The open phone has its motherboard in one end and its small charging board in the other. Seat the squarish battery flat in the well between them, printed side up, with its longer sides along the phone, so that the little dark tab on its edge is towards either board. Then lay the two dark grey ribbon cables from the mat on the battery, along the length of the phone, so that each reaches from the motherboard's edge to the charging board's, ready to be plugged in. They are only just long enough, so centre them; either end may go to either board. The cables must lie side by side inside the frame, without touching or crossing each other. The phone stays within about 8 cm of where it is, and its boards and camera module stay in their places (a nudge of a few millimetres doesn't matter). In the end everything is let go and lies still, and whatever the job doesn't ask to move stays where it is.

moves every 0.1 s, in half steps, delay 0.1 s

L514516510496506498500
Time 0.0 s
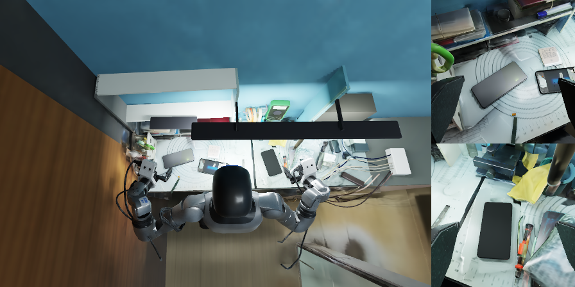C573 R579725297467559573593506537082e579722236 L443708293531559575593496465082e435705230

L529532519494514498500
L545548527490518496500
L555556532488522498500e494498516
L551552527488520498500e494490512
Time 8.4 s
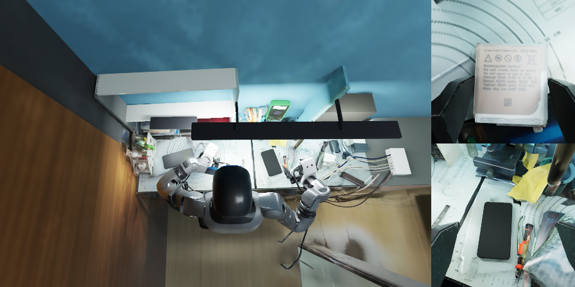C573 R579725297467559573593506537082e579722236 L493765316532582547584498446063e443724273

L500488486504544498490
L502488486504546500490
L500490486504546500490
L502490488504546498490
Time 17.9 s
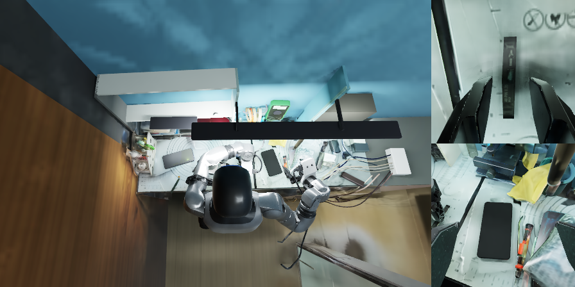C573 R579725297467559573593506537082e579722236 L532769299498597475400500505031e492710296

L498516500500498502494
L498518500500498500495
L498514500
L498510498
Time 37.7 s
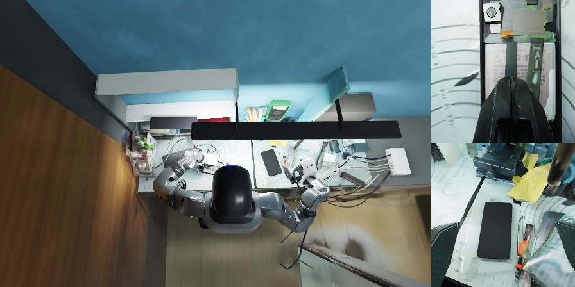C573 R579725297467559573593506537082e579722236 L492768302549587488476500403001e441721273

L500500502500500500515
L500500500500500500510
hold
hold
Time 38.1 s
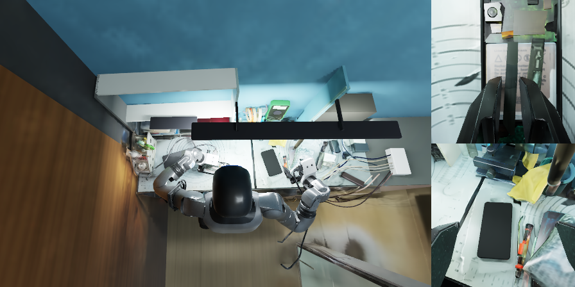C573 R579725297467559573593506537082e579722236 L492768303549587488477500403015e441721273

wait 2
L500486500
L500472500
L492432504500500500540
L486400506500500498540
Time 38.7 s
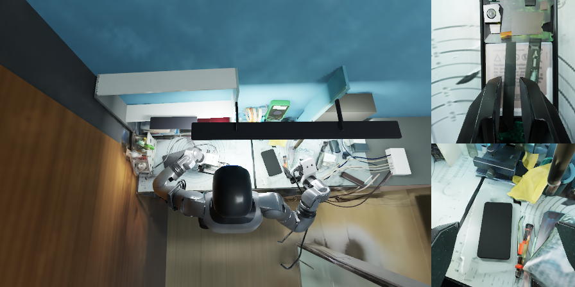C573 R579725297467559573593506537082e579722236 L491765303547587488476499403022e441719273

L490424502500500498540
L500464498498498496534
L504490500498498498522
L502494502500498498509
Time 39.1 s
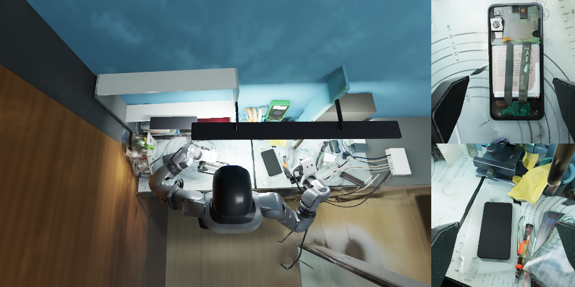C573 R579725297467559573593506537082e579722236 L490755303548587488476500403076e439715274

L500496502
hold
hold
hold
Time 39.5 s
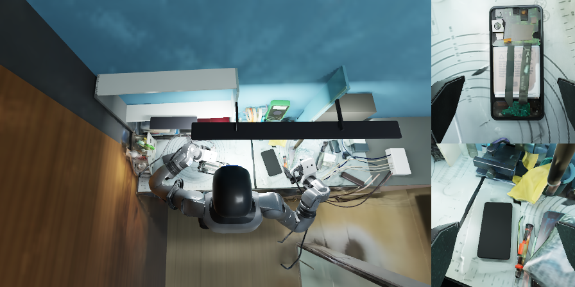C573 R579725297467559573593506537082e579722236 L490754303548587488476500403081e439715274

hold
hold
hold
hold
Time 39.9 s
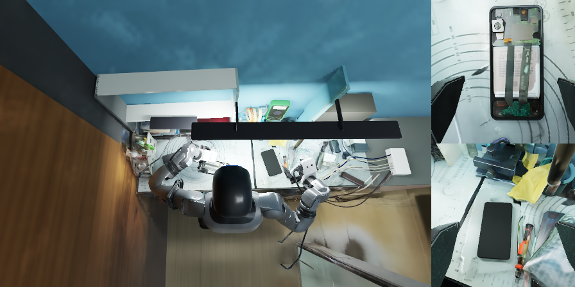C573 R579725297467559573593506537082e579722236 L490754303549587488476500403081e439715274

hold
hold
hold
hold
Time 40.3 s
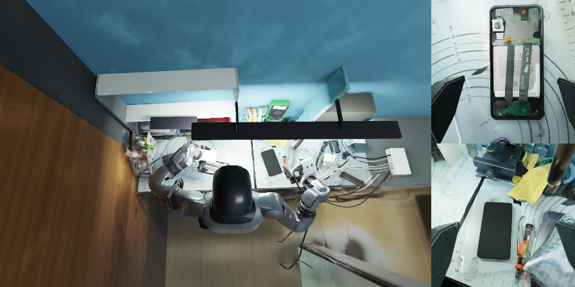C573 R579725297467559573593506537082e579722236 L490754303549587488476500403081e439715274

hold
hold
hold
hold
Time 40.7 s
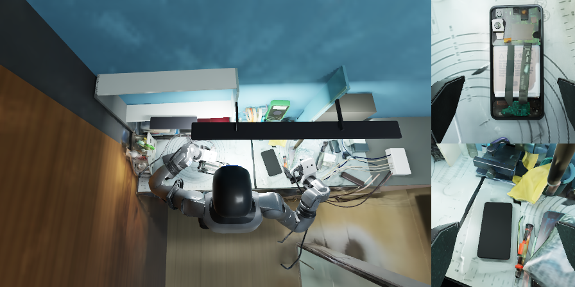C573 R579725297467559573593506537082e579722236 L490754303548587488476500403081e439715274

done
